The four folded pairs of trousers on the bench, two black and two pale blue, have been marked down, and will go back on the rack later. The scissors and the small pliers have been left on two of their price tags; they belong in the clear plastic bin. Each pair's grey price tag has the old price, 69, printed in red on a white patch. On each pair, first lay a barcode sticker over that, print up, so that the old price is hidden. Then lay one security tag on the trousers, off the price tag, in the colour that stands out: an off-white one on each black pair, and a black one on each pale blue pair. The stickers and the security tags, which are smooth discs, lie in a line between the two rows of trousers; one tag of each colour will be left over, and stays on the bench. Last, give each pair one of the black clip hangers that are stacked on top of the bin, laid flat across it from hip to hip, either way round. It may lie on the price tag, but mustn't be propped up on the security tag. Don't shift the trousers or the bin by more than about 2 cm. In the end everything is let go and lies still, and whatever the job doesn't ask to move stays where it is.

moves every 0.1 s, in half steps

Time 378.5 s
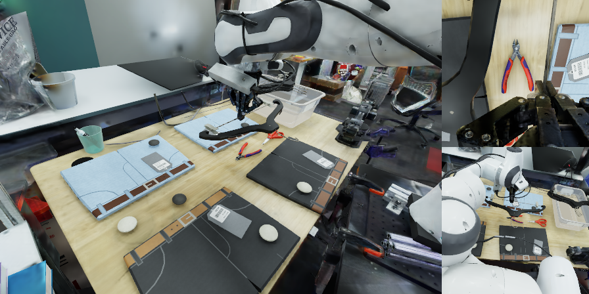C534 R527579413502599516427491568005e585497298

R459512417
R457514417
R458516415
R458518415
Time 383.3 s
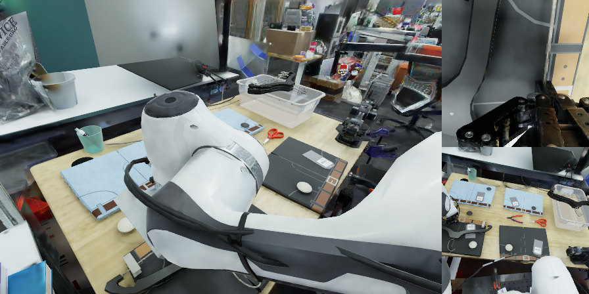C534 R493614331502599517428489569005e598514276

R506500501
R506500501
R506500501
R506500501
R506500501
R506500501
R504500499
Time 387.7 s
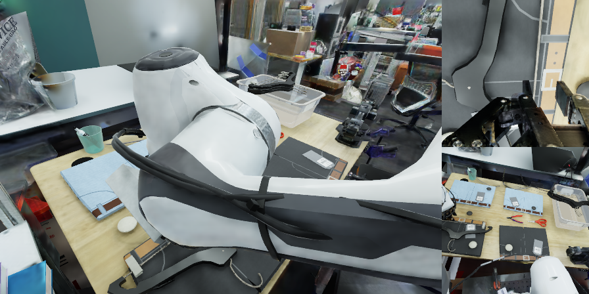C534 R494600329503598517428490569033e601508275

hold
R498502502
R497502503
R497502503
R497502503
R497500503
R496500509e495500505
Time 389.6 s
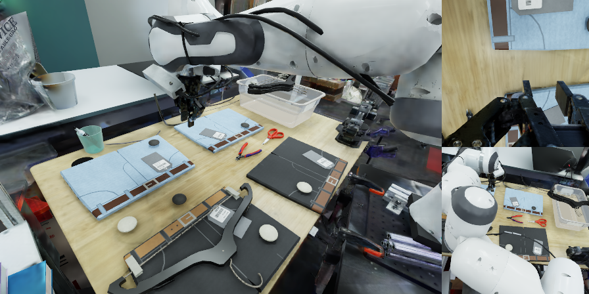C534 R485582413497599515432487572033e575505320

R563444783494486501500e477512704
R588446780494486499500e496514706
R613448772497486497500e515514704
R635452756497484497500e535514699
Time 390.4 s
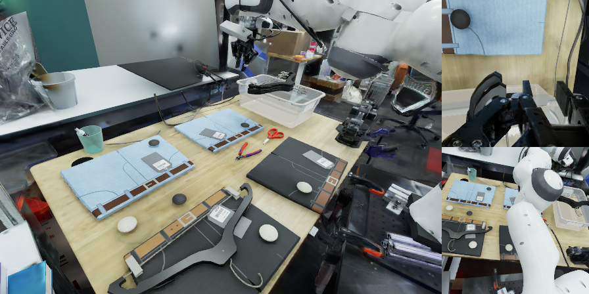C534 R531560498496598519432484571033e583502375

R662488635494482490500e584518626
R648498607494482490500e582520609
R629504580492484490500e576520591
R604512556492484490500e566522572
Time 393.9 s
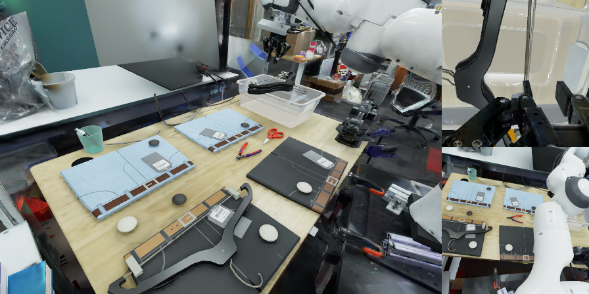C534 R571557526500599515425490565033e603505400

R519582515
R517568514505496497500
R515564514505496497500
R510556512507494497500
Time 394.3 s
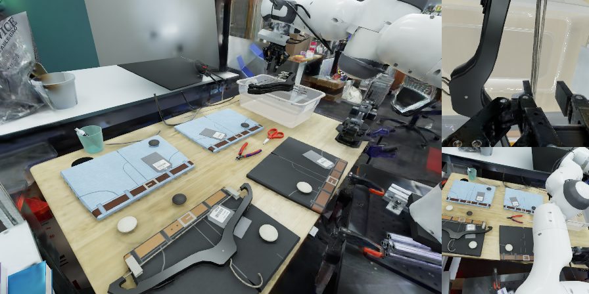C534 R572567527499599514425490565033e602509400

R509552514507494497500
R510542512507496497500
R510538512507496497500
R508534512507496497500
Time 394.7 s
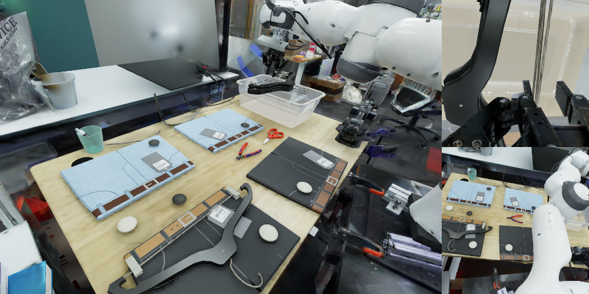C534 R573572528499599515424490564033e602511401

R508530512507496497500
R508530512505496497500
R510530512505498497500
R509530514507498497500
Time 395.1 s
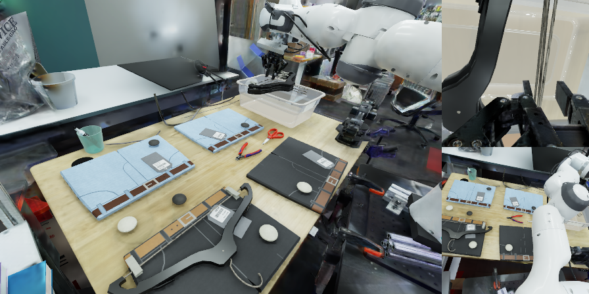C534 R573575528499599514424490564033e602512401

R509530516507498497500
R509526516507498497500
R509520514507498497500
R509514514507496497500
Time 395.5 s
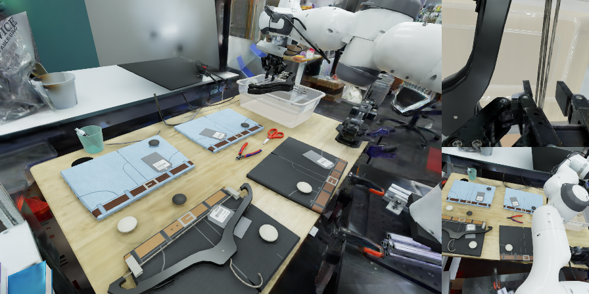C534 R573577528499599515424490564033e602513401

R508510512507496497500
R508510512505496497500
R508510512505496497500e498502498
R508510510505498497500
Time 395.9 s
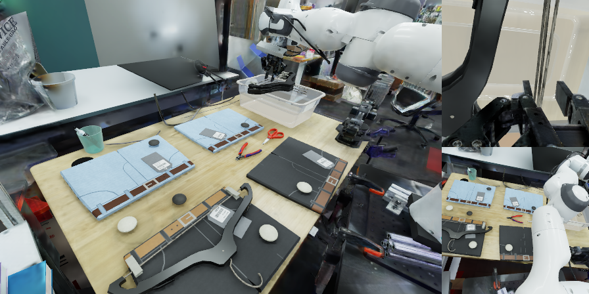C534 R572578529499599516424488564033e602514401

R509508506
R510502502
R509498498
R505498497
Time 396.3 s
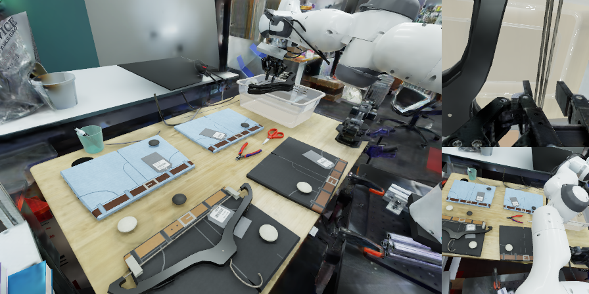C534 R574579530500598517423489563033e602514401

R501498496
R499498496
R497496495
R497496497
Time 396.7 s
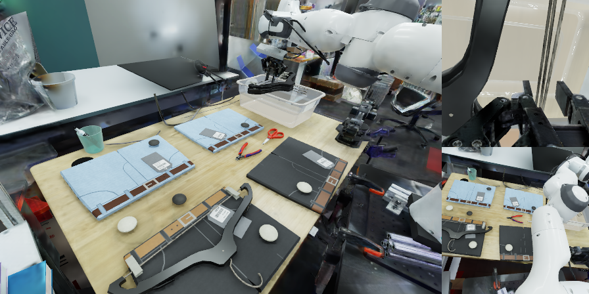C534 R574579530501598517423489563033e602514401

R498494498
R498494500
R500496500
hold
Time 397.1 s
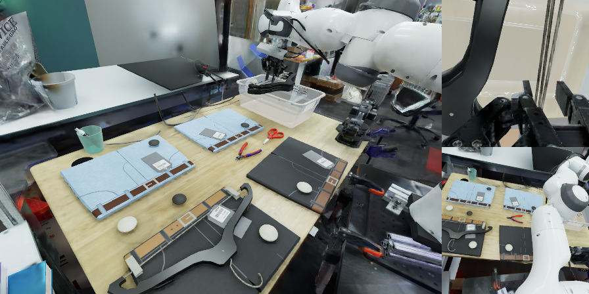C534 R574578530500598517423489563033e601514400

hold
hold
hold
R500500500500500500468
R500500500500500500468
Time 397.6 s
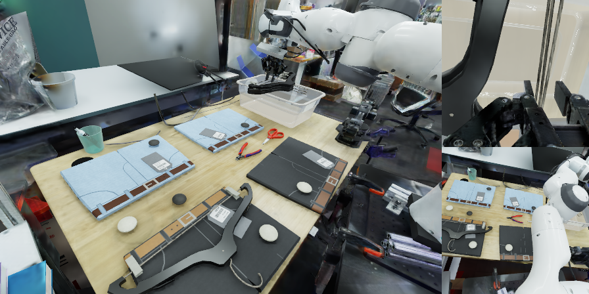C534 R574578530500598517423489563025e601514400

R500500500500500500470
R500500500500500500481
R500500500500500500491
R500502500500500500495
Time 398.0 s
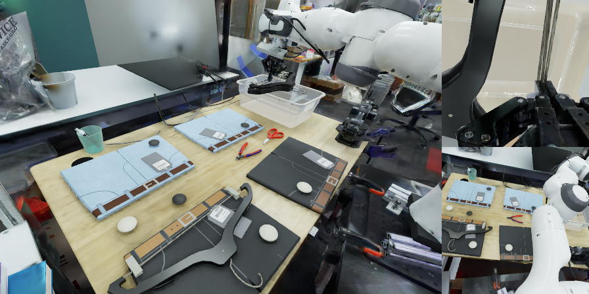C534 R574578530500598517423489563005e601513400

R500502500500500500495
R500502500500500500495
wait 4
R500474498
R501446496
R500432473
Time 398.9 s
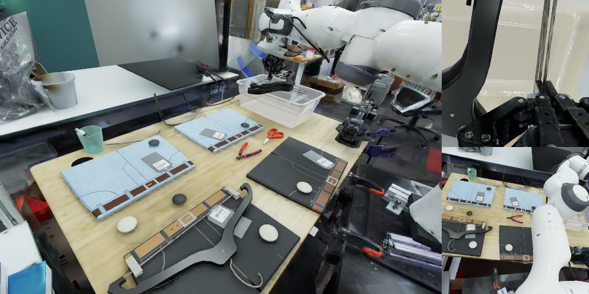C534 R573576530500598518423488563005e601512399

R499424451
R499438422
R497456403
R502470392
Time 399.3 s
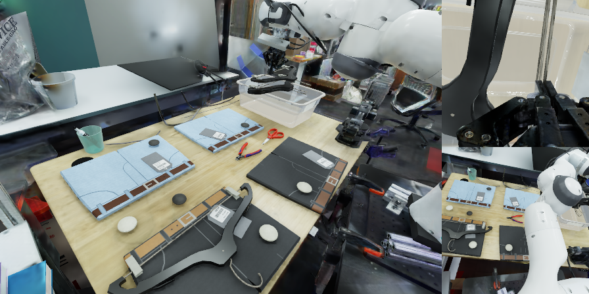C534 R572569521499598518423488563005e593507391

R507478389
R510476392
R513472396
R512468400
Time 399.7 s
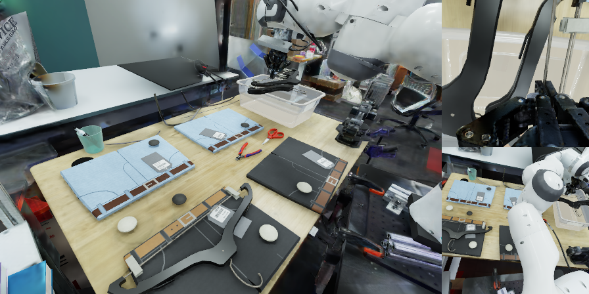C534 R571569505501599515423491563005e583503375

R511466404
R511464406
R509462408
R507460407506498501496
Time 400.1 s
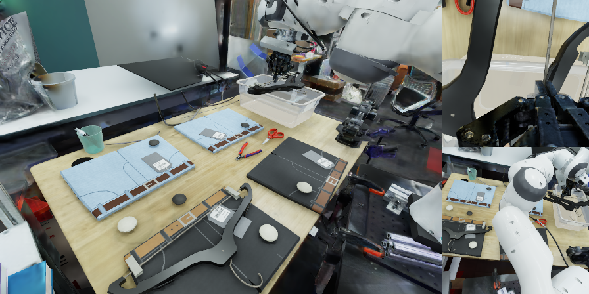C534 R571568490501599515423492563005e577501360

R506460409505498503496
R504458411505498503496
R503458413507498504496
R503456413507500504496
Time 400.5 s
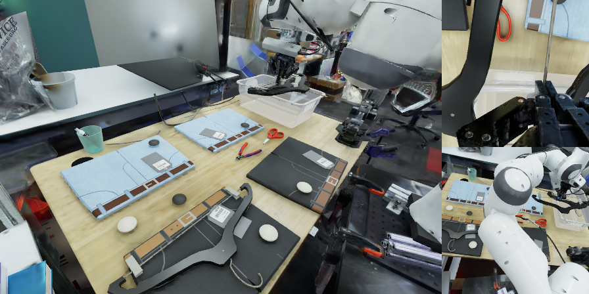C534 R570568477502599514423493563005e575499347

R503458415507500504496
R501460414507500506496
R501464416507500506496
R501468416507500506496
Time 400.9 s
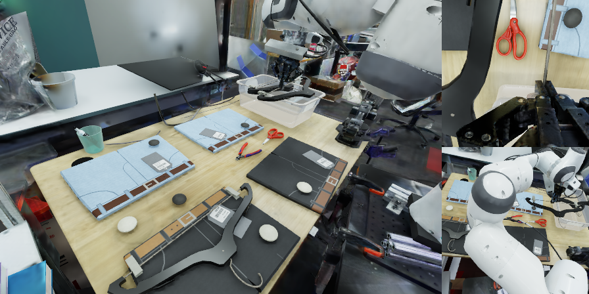C534 R570567461502599514422493563005e575498331

R500472418507500506496
R498478420509500504496
R497484423509502504496
R496490425509502504496
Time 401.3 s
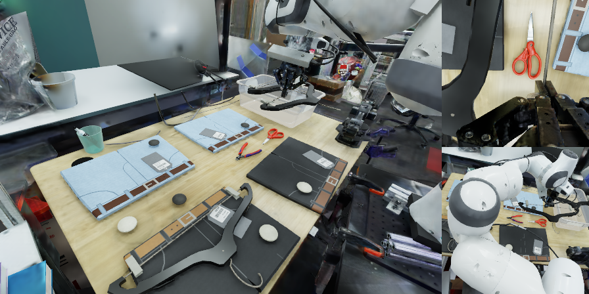C534 R570570446502599513421494561005e577498317

R495494429511504505496
R494500435511506507496
R491506441513506507496
R488516446512506509496
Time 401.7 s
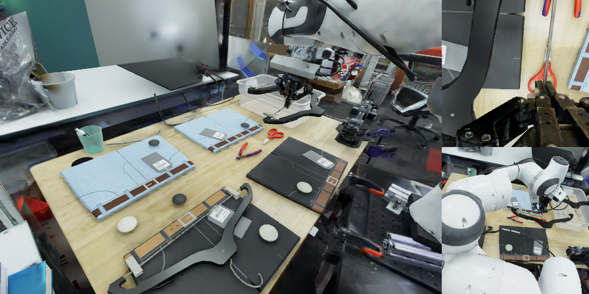C534 R570575432503599512420495560005e581499305

R487524450512506509496
R486530454512506509496
R485534458513506507496
R485534460515506507496
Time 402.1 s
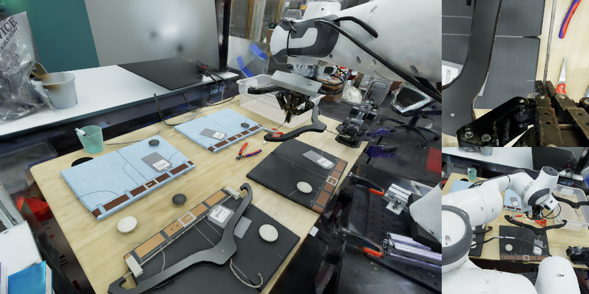C534 R571584421503599512420496560005e585502295

R482536461514506509496
R481538465514506509496
R480542469512508509496
R481548477512508509496
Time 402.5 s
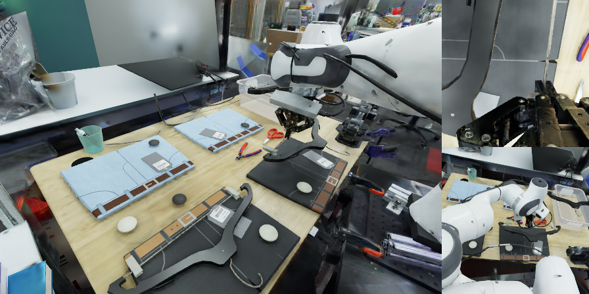C534 R570595411504599512420496560005e590506287

R481552485512508511496
R481528502512506511496
R481524510512506511496
R478520517512506511496
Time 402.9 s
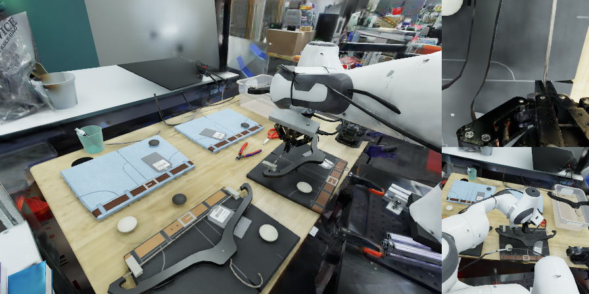C534 R571605407504599513420496560005e592510284

R476520517510506510496
R475510521510506510496e498508502
R474506525510506510496
R469502528510506512496
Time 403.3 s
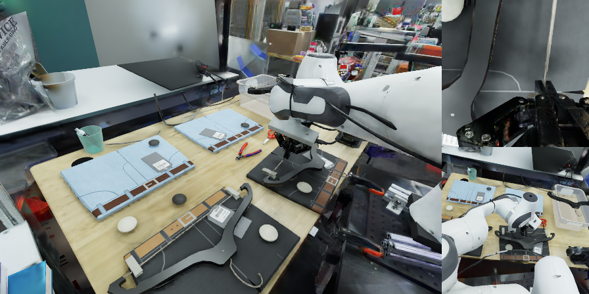C534 R572610405505599513420496560005e592511283

R469502528510506512496
R469500530510506512496
R468500532510506512496
R468498534510506512496
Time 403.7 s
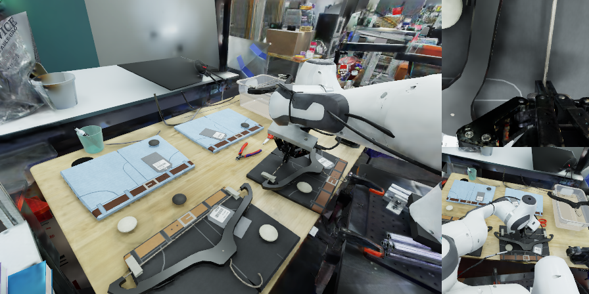C534 R572614405504599513420495560005e592512283

R469498536510506510496
R469496536510506510496e486502515
R469490536510506510496e486500515
R470486534510506512496
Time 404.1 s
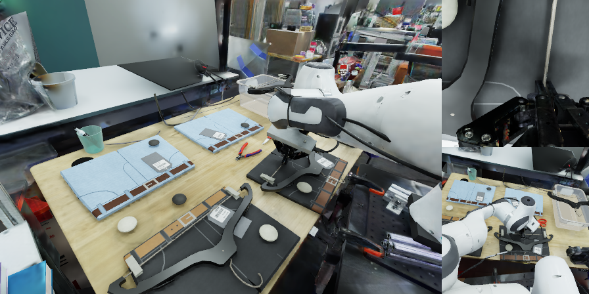C534 R572615405504599514420495560005e591513284

R470486532508506512496
R471486530508506512496
R471486530508506512496
R471486530508506512496
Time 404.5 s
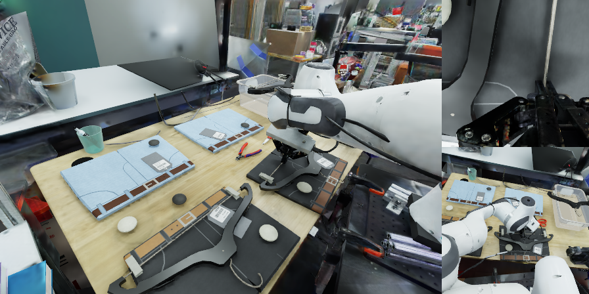C534 R571615406503599515420493560005e591513284

R476486525504506509496
R481488518503504507496
R485490511
R489490504
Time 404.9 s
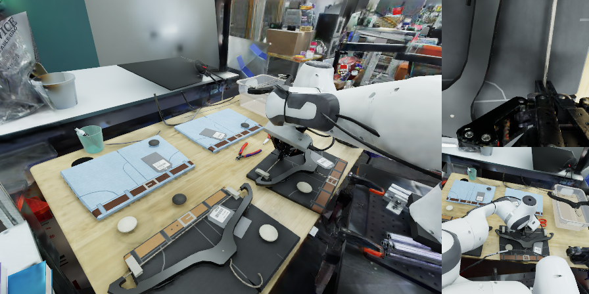C534 R568614409500598517422489562005e589513286

R494492499
R499494496
R503496495
R504498493
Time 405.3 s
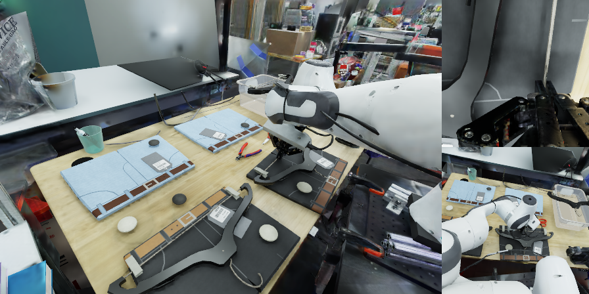C534 R567614410499598518422488562005e589513286

R504498493
R504498493
R506498493
R506498493
R505498495
R505500497
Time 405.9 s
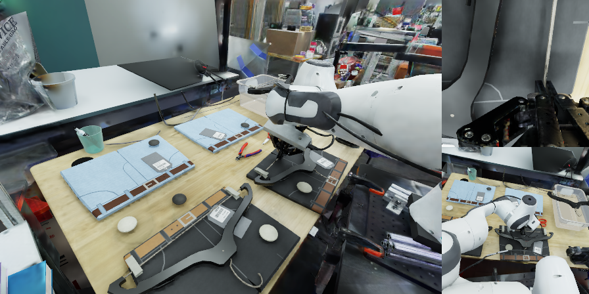C534 R568613409499598518422488562005e590512286

R504500499
hold
hold
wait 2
R500502498498500498528
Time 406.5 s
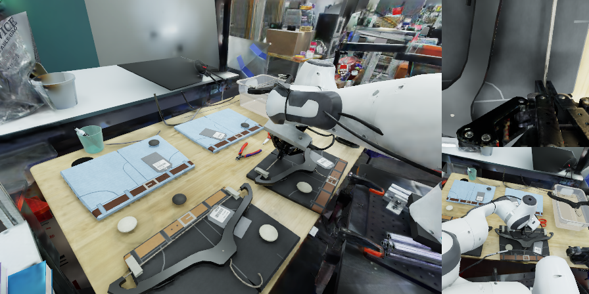C534 R568613409499598518422488562006e590512285

R500502498498500498528
R500502500500500498526
R500500500500500500517
R498500500500500500507
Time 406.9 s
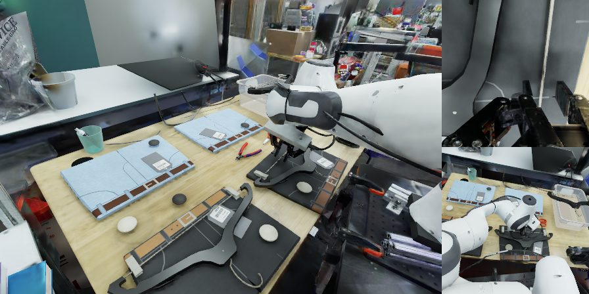C534 R568613409500598517422489562033e590512285

hold
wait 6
R498472498
R501444496
R500424508
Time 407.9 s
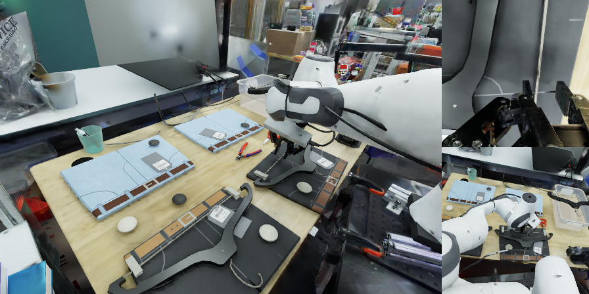C534 R568609410501598518422489562033e590511285

R504414517
R508426539
R510438556
R508456574
